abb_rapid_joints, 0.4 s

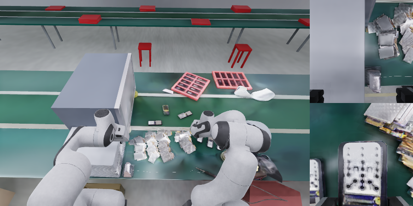R joints -19 27 8 -130 -16 154 -106, 517 -368 63, -4 -5 -100, 42 90 -7, 49. L joints -1 -37 0 -160 0 121 45, 322 273 302, -3 -1 -100, -1 -100 1, 78. Camera -96 17 1131, 67 0 -74, 1 -100 1
T_ROB_R: MoveAbsJ [-18.5,27.2,8.2,-129.6,-16.3,153.7,-106.4], vmax, fine, tool0;
T_ROB_R: g_MoveTo 49.2;
T_ROB_L: MoveAbsJ [-1.0,-37.3,0.1,-160.0,-0.4,120.6,44.6], vmax, fine, tool0;
T_ROB_L: g_MoveTo 78.0;

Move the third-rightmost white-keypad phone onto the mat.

T_ROB_R: MoveAbsJ [-18.7,29.7,6.2,-132.6,-21.0,160.1,-108.5], vmax, fine, tool0;
T_ROB_R: g_MoveTo 47.3;
